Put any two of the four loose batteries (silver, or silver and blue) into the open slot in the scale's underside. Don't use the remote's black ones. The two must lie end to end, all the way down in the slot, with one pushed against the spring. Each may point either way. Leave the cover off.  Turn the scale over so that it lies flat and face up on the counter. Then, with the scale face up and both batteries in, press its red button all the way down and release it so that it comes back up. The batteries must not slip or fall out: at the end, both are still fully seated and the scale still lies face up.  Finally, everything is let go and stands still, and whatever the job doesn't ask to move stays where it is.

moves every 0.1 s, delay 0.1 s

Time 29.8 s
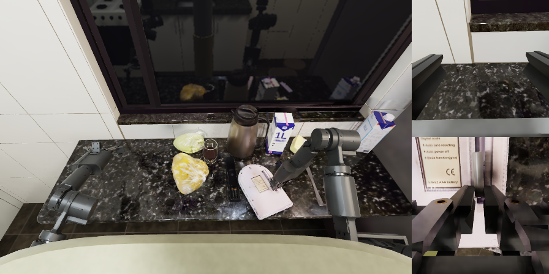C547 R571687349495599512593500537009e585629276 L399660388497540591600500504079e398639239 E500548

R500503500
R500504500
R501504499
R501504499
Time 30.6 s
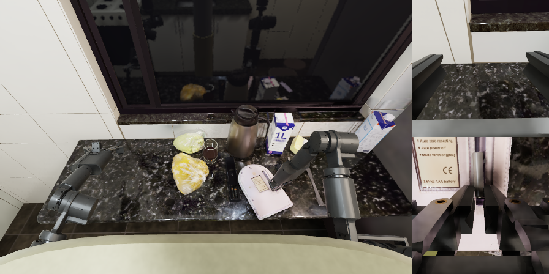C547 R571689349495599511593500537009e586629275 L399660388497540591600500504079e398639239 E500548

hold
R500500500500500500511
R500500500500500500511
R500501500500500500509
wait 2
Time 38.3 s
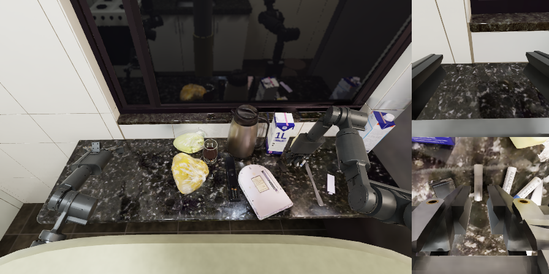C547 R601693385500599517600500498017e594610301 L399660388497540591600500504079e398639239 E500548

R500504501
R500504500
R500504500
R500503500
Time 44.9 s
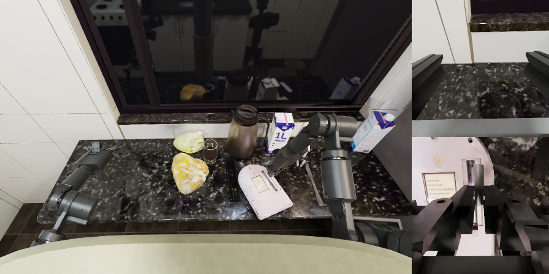C547 R569681361493598516594501535009e584624284 L399660388497540591600500504079e398639239 E500548

R498504499
R498504499
R498503499
R498503499500499500500
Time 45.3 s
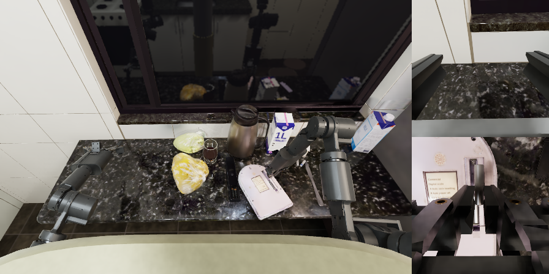C547 R568682361493598516593501536009e583624283 L399660388497540591600500504079e398639239 E500548

R498504499
R498504498
R498504498
R498503499
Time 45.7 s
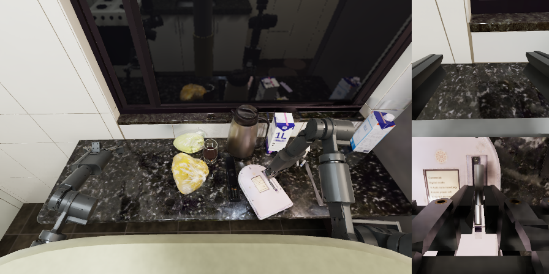C547 R568684360493598516593501537009e583625282 L399660388497540591600500504079e398639239 E500548

R498503499500499500500
R499502499
hold
hold
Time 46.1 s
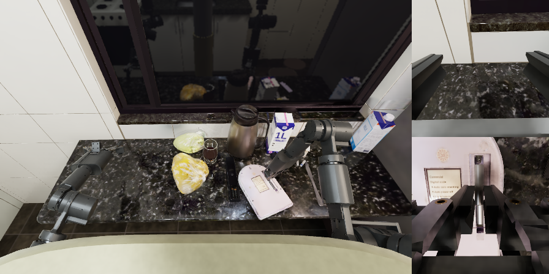C547 R567684360493598516593501538009e583625282 L399660388497540591600500504079e398639239 E500548

hold
R500502501
R500504501
R500504500
R499504500
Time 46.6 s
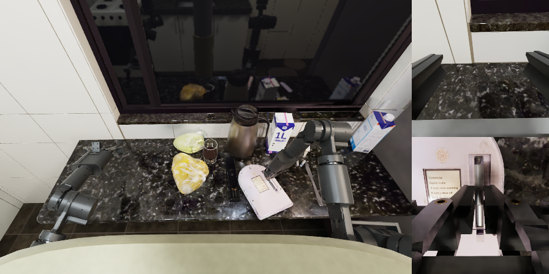C547 R567685360493598516593501538009e583625281 L399660388497540591600500504079e398639239 E500548

R499504500
R500503500
R500503500
R500504500
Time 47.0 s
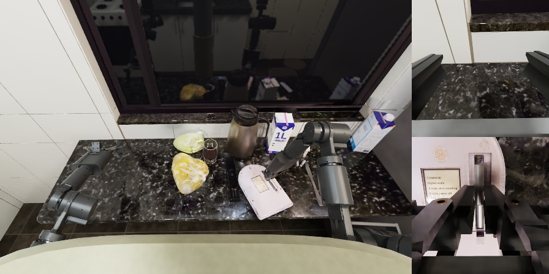C547 R567686360493598516593501538009e583625281 L399660388497540591600500504079e398639239 E500548

R500504500
R500504501
R500505500
R500503500
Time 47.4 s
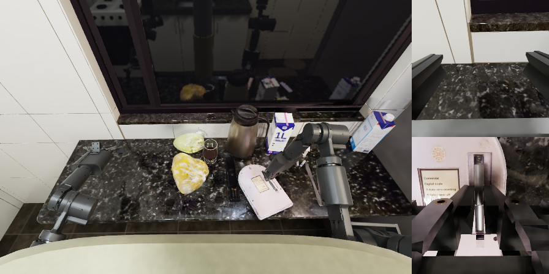C547 R567688360493598516593501538009e583625281 L399660388497540591600500504079e398639239 E500548

hold
hold
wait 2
R500500500500499500510
R500500500500499500510
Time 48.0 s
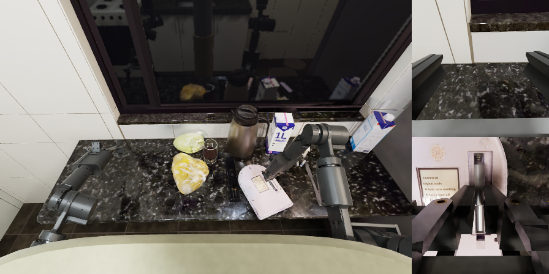C547 R567688360493598516593501538010e583626281 L399660388497540591600500504079e398639239 E500548

R500500500500500500509
hold
hold
hold
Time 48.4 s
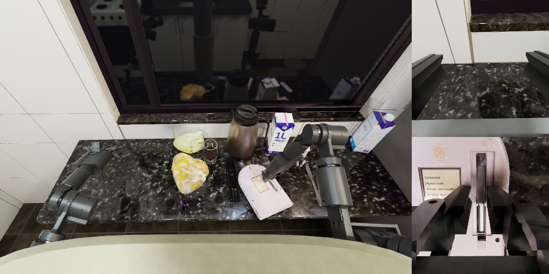C547 R566689360492598516592501538017e583626280 L399660388497540591600500504079e398639239 E500548

hold
R501495499503497499500
R501489499507493498500
R500490499506494499500
R501493498507493499500
R502493497510490498500
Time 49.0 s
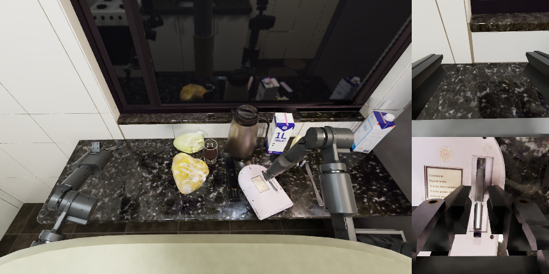C547 R567685360493597524589496546017e586628276 L399660388497540591600500504079e398639239 E500548

R501497497511488498496
R501499498512488498500
R501500498512488498495
R501501497512488498500
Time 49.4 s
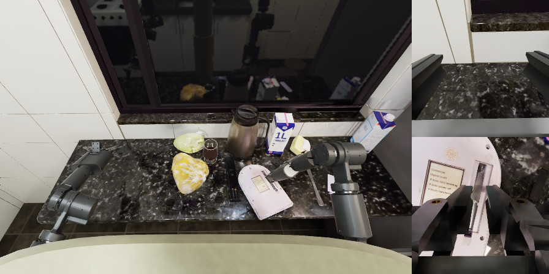C547 R567683360490592538580484558014e593634266 L399660388497540591600500504079e398639239 E500548

R502501498512488498500
R502501497512488498500e534506471
R501501497512488498500e537503471
R501501497512487498500
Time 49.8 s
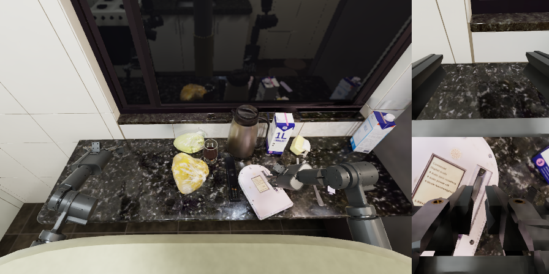C547 R568682359485584553567470567013e604637253 L399660388497540591600500504079e398639239 E500548

R501501497512487498494
R502501497513488498494
R501500497513488498491
R501501497512488498500
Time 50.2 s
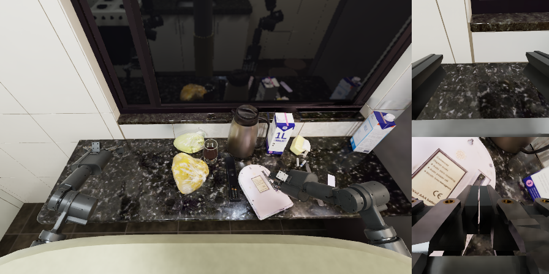C547 R568682359476573564553454572001e618636242 L399660388497540591600500504079e398639239 E500548

R501501498506493499500
R502502498
hold
hold
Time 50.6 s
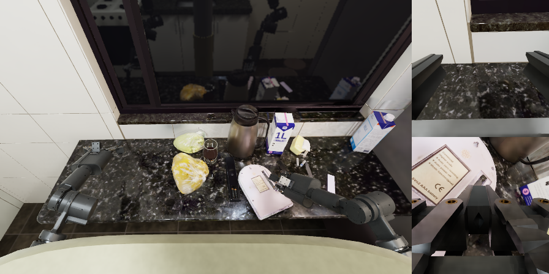C547 R569683358472568567546448572000e625634238 L399660388497540591600500504079e398639239 E500548

hold
R498501502
R497502505
R496502505
R498501503
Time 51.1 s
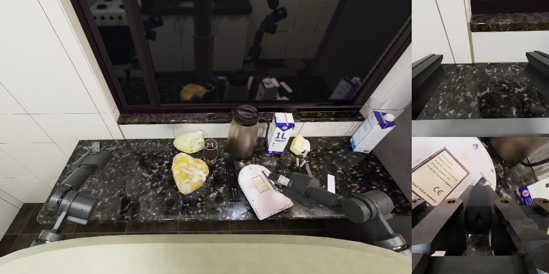C547 R568683359471568567546448572000e624634238 L399660388497540591600500504079e398639239 E500548

R498502503
R498503503
R498503503
R499501502
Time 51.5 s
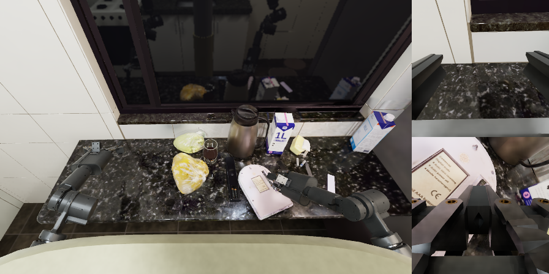C547 R567684360471568567546448572000e623635239 L399660388497540591600500504079e398639239 E500548

R499501502
R499503503
R499503503
R499503502
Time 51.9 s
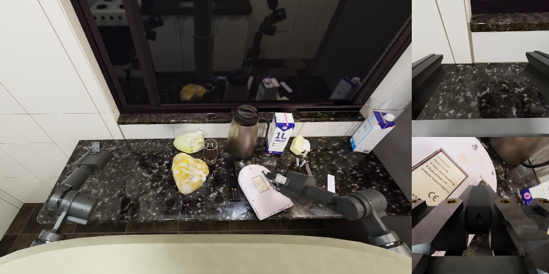C547 R566684361471568567546448572000e623635240 L399660388497540591600500504079e398639239 E500548

R499503502
R499502502
R500503501
R500504500e505499502
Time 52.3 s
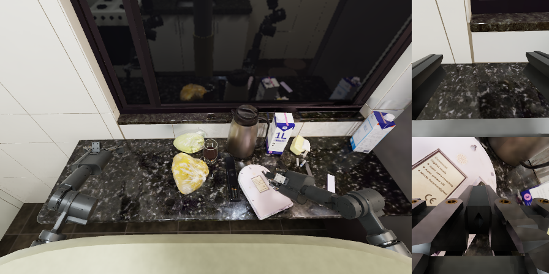C547 R566685362471568568546448572000e622635241 L399660388497540591600500504079e398639239 E500548

R500503500e505498502
R500504500
R500505500
R500504500
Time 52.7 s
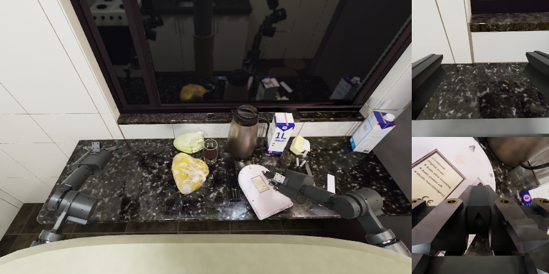C547 R566685363471567568546447571000e623635242 L399660388497540591600500504079e398639239 E500548

R500502499
R500502499
R500502499
R500502499
R500502499
R501502499
R501502499
R500502499
R500502498
R500502498
R500502499
hold
R500502499
R500503498
R500505498
R500505499
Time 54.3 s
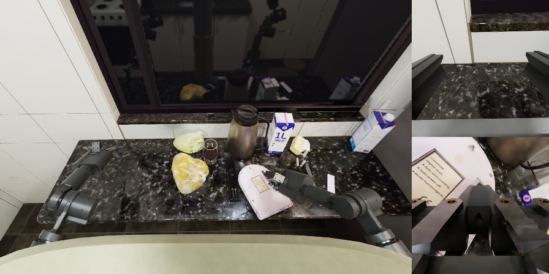C547 R566686364471567568546447571000e623635242 L399660388497540591600500504079e398639239 E500548

R500503499
R500502498
R500502498
R500502498
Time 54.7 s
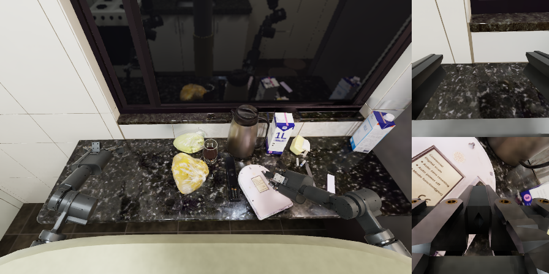C547 R566686364471567568546447571000e623635242 L399660388497540591600500504079e398639239 E500548

R500502498
hold
hold
hold
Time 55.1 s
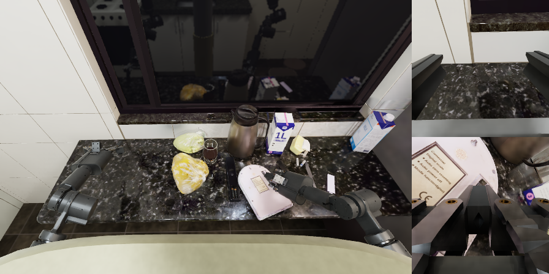C547 R566687363472568568546447572000e623635242 L399660388497540591600500504079e398639239 E500548

R496497504
R493493508
R492492509
R492492510
R495495506
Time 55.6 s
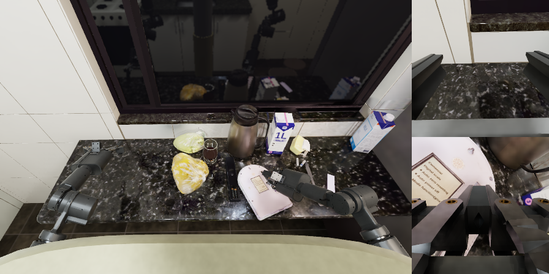C547 R563685365471568567546448572000e620635244 L399660388497540591600500504079e398639239 E500548

R494497507
R492499510
R490498512
R491499512
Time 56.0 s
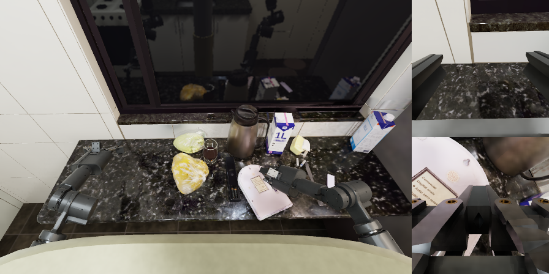C547 R560685368471568567546448572000e617636248 L399660388497540591600500504079e398639239 E500548

R491499512
R490499511
R490498511
R492499510
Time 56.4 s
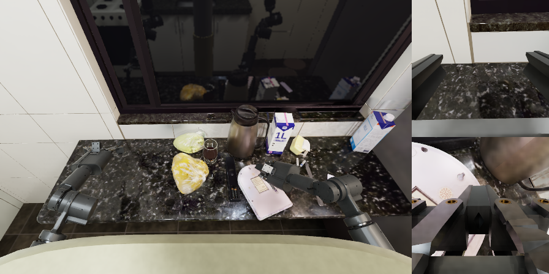C547 R556684373471568567546448572000e612636252 L399660388497540591600500504079e398639239 E500548

R492500511
R491500511
R491499512
R491500512
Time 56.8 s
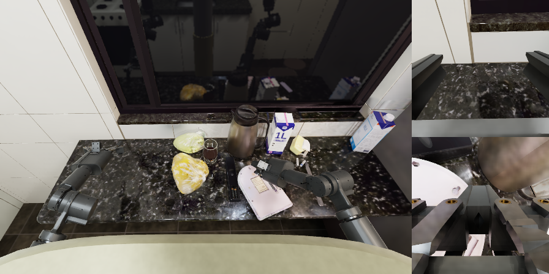C547 R553685377471568567546448572000e608636256 L399660388497540591600500504079e398639239 E500548

R491500512
R490500512
R494500508
R497504506
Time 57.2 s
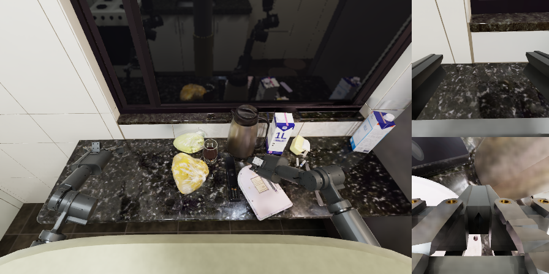C547 R549685381471568567546448572000e604635260 L399660388497540591600500504079e398639239 E500548

R498510507
R497511507
R501506499
R506501491
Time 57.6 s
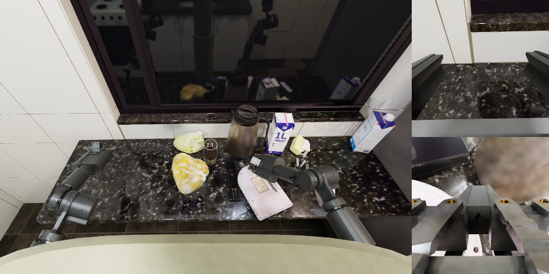C547 R548688383471568567546448572000e603635261 L399660388497540591600500504079e398639239 E500548

R508500488
R506501493
R505501493
R507501490
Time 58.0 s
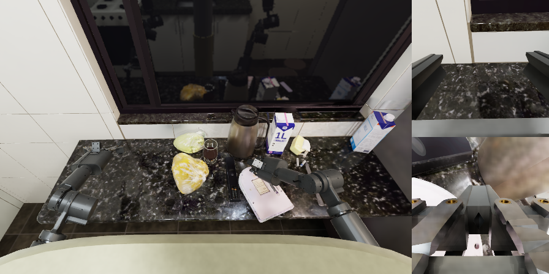C547 R549687380471567568546448572000e606636258 L399660388497540591600500504079e398639239 E500548

R508501487
R506501491
R506502491
R508501489
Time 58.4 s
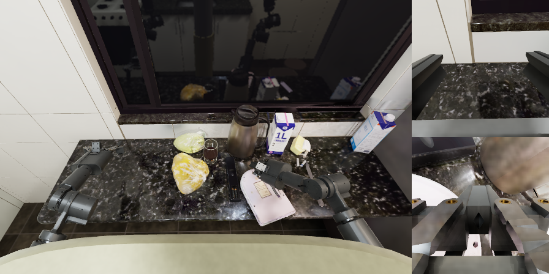C547 R552687376471567568546448572000e609636254 L399660388497540591600500504079e398639239 E500548

R509501488
R506502491
R503496495
R502490496e508499501
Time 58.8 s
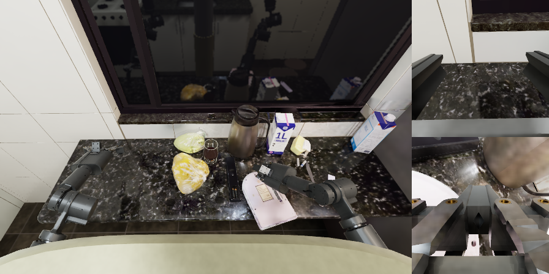C547 R555687372471567568546448572000e612636251 L399660388497540591600500504079e398639239 E500548

R502487497e509498502
R502487498
R501491499
R503496494501500500514
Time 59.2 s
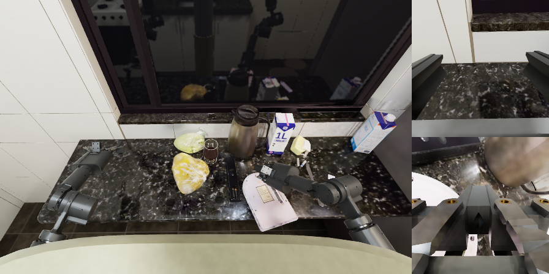C547 R555683370471568567546449573000e614636250 L399660388497540591600500504079e398639239 E500548

R505497490501500500506
R506497487501500499505
R506496488
R506497487
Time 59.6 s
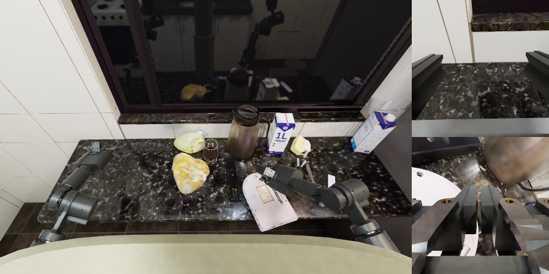C547 R557681366471567568546447572002e616636247 L399660388497540591600500504079e398639239 E500548

R506497487501500500506
R505497488501500499506
R505498488503499498509e513497488
R505499487505498498509e515496483
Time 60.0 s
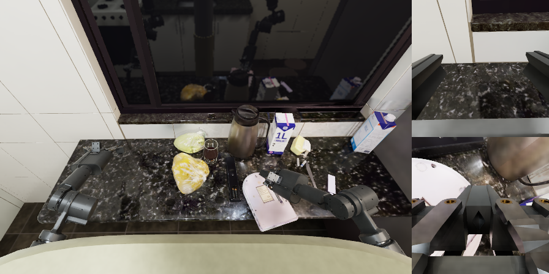C547 R559680361472566569545446571001e619636241 L399660388497540591600500504079e398639239 E500548

R505501486505498497507
R504500487505499497500
R504499487506498498500
R504500488505498498500
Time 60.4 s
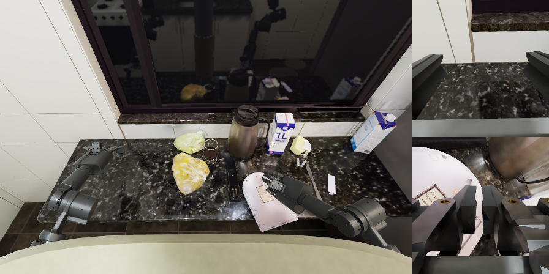C547 R561680355472562573542439567006e623634233 L399660388497540591600500504079e398639239 E500548

R504501488505499497508
R504499487505499497508
R504499486505498498506
R504499486505498498500
